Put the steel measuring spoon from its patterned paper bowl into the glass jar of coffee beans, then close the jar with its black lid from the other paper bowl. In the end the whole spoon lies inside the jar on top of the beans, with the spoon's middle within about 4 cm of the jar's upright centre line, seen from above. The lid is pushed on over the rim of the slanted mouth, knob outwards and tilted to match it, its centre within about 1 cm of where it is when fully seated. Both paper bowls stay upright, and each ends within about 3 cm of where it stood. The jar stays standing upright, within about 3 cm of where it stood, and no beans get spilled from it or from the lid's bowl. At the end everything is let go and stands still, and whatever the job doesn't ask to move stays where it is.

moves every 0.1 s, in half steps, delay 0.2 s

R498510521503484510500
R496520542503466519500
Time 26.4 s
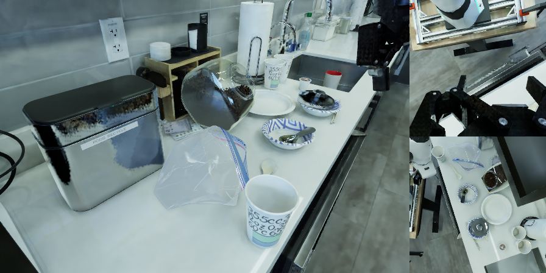C534 R579540340526593475406518471089e641456269

R497530561507452526491
R501536572507444531491
R503538574508440533489
R503536574508438533500
R503536574508438533492
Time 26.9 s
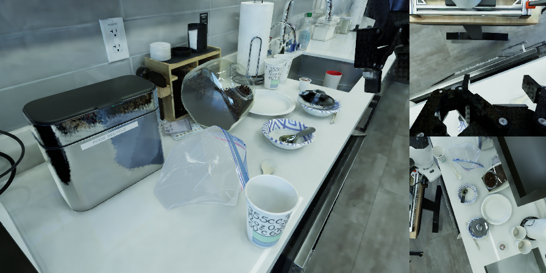C534 R577545350516597483415505447079e642456271

R501534574511438532495
R498536575511438532491
R498536575511436532495
R495538576509436532492
R495540578509436532500
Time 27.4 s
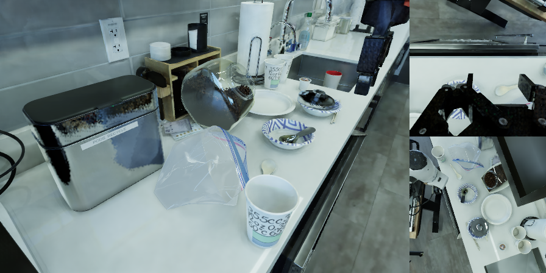C534 R577551363499600491442492419065e646455275

R493540577508438533492
R488540577508438533495
R485540576506438535491
R482540577506438535495
R481540581506438535491
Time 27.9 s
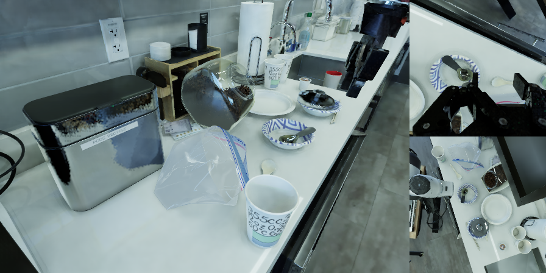C534 R578558376481598492480488403055e647454284

R478540586507440535494
R477548590508440533488
R474556591510440534493
R466572585510442530495
R460586579510446528500
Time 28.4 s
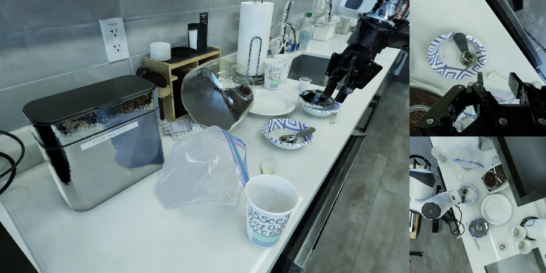C534 R575566387463591484521492403038e641452299

R462584558507460516500
R463576539503472508500
R472548526501484503500
R481520520501490503500
R488500519502496505500
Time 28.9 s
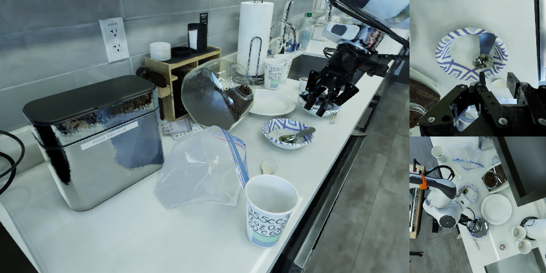C534 R570582394458588478544498410038e626453314

R491490516501498507500
R492488514501498507500
R493488512
R496492509
R498496506
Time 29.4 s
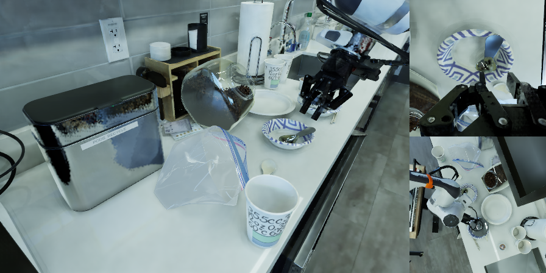C534 R569582395457588478545500411038e623454316

hold
hold
hold
hold
hold
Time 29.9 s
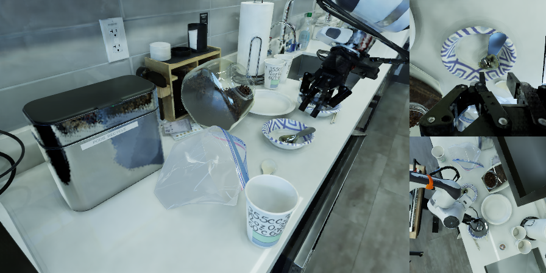C534 R568581396456587478545500411038e622454316

hold
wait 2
R495522496500504500500
R494544493500506500500
R494546493
R499556493501504496500
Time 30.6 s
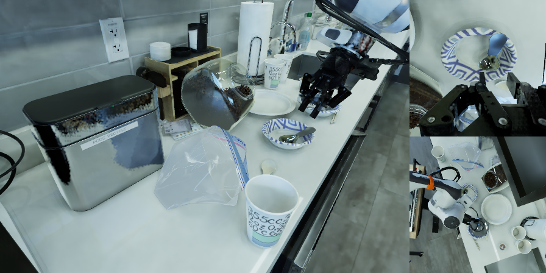C534 R568582396455586478544500410038e621455318

R500556496504506495500
R501550498504506495500
R503546497506504496500
R505540498506504496500
R505534498505504498500
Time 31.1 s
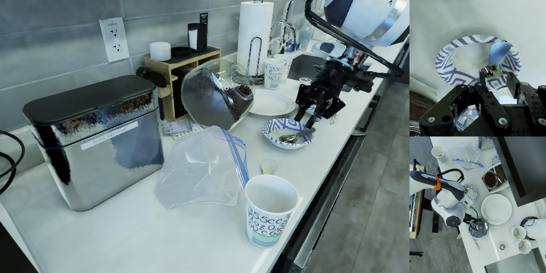C534 R567590395454586477543498410038e616457321

R505526498505504498500
R507524499505502498500
R507524499506502496500
R506526500506502496500
R506526500506502496500
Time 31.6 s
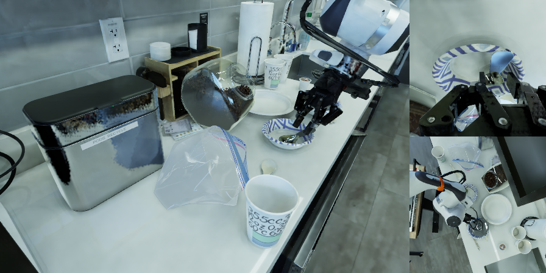C534 R566594395454586477542498409038e613458323

R506522500506502496500
R506516500506502496500
R506510500506502496500
R506508502505502498500
R506506502505502498500
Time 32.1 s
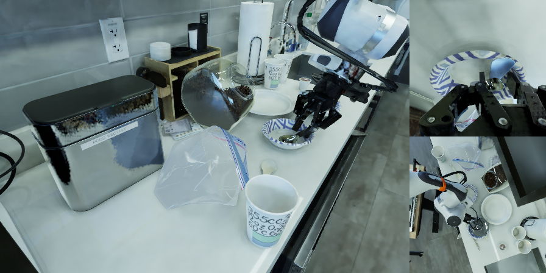C534 R566597394454586477542498409038e612459324

R506506502505502498500
R504506500
R504504495
R502502494
R501498496
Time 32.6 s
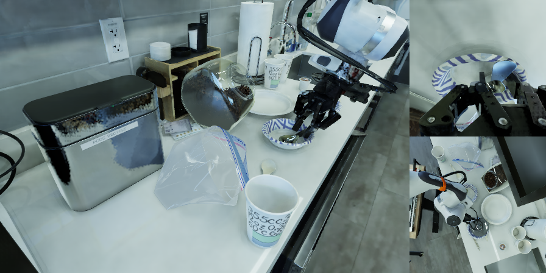C534 R567598395455587479541500409038e612459324

R501496498
R501494498
R501494498
R499494497
R499494497
R499496497
hold
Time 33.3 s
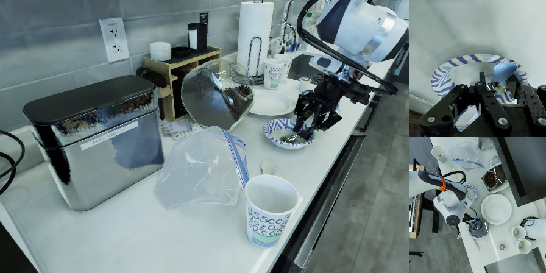C534 R567598395455587479541500409038e612459324

hold
hold
hold
hold
R499500502501500498462
R499500502501500498462
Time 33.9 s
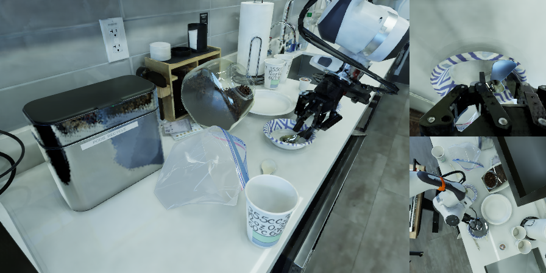C534 R567597394455587480541500409038e612458323

R500500500500500500465
R500500500500500500474
R500500500500500500478
R500500500500500500478
R500500500500500500478
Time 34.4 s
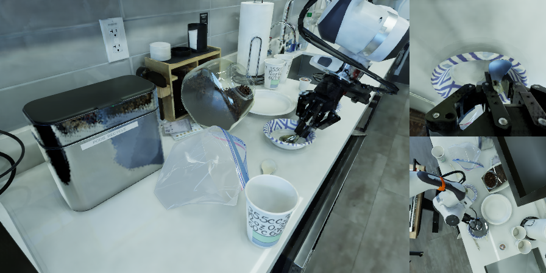C534 R567597395455587480541500409022e614458322

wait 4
R500474500
R500446500
R497400501500504500490
R496360500497508501490
R481338505497524507490
R469332507496540516490
R460358508494552519490
R458386509494556519490
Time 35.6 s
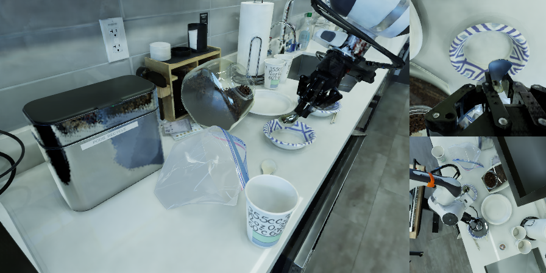C534 R563576399450586487532504405022e624454314

R454418514495560517490
R448436518494564519490
R444450521494564519490
R444454523494564521490
R443456524496564522490
